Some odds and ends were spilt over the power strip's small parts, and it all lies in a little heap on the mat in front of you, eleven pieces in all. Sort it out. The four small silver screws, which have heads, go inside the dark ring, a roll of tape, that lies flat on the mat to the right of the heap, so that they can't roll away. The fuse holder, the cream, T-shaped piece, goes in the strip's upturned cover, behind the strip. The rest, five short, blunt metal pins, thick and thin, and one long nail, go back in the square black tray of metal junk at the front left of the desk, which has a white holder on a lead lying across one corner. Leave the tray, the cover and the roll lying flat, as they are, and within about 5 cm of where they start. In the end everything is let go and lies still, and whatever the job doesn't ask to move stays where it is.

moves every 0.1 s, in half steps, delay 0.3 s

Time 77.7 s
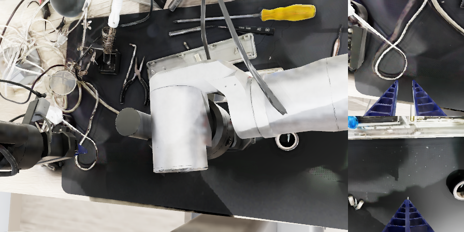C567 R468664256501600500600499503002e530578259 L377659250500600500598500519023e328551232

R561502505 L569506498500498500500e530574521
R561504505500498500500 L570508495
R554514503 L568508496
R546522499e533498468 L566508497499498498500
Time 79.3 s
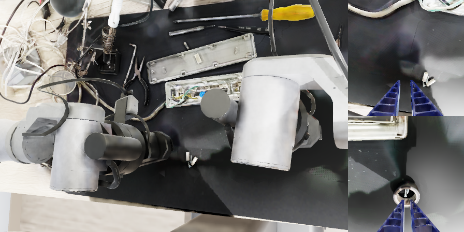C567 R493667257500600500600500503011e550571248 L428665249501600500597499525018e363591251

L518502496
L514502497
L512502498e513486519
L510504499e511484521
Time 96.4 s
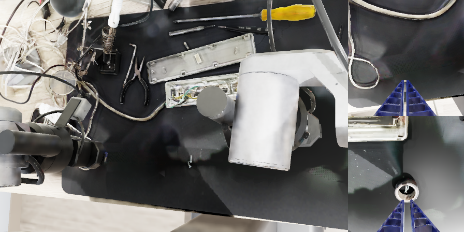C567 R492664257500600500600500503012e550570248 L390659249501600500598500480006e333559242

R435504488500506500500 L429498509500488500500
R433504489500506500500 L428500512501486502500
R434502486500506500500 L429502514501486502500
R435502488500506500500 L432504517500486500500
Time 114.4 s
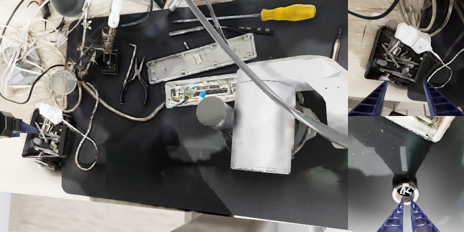C567 R493666256500600500588500547012e549568251 L341649262500600500599500514059e327530223

R497436503503500501515
R498464501500498500506
R498488501e501506497
R499500498e503512495
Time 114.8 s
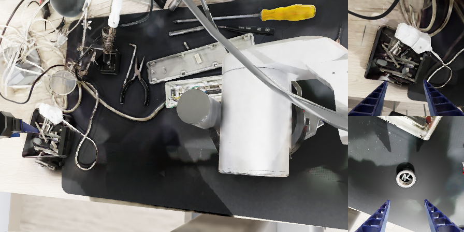C567 R493651256500600500589500546057e551561252 L341649262500600500599500514059e327530223

R497502497
hold
hold
hold
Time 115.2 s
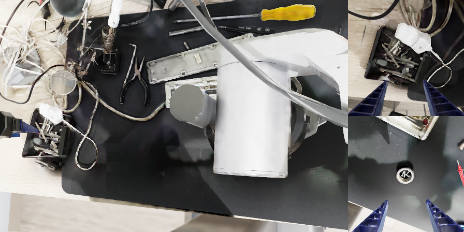C567 R493648256501600500588500547060e552559251 L341649262500600500599500514059e327530223

hold
hold
hold
hold
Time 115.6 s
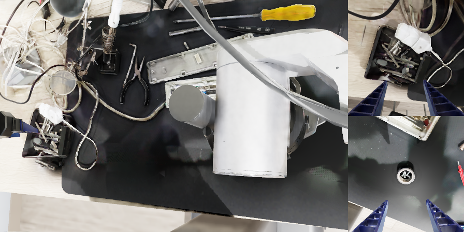C567 R493648256500600500588500547060e552560251 L341649262500600500599500514059e327530223

hold
hold
hold
hold
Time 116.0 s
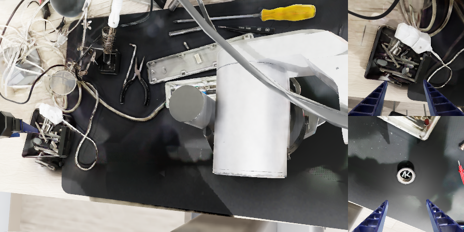C567 R493648256500600500588500547060e552560251 L341649262500600500599500514059e327530223

hold
hold
hold
hold
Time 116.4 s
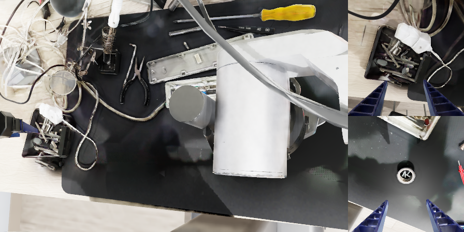C567 R493648256500600500588500547060e552560251 L341649262500600500599500514059e327530223

done
